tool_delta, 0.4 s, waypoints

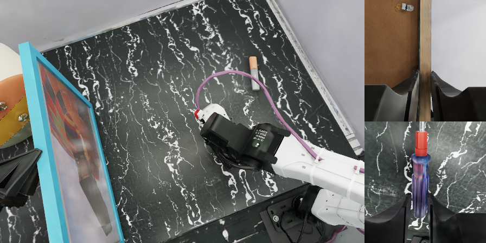R 120 700 115, -17 96 23, 79 0 62, 22. L -254 428 69, 36 1 93, -1 -100 2, 15. Camera 757, 0 96 29, 100 0 0

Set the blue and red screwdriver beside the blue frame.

R598383516491505530478 L500500500500500500485
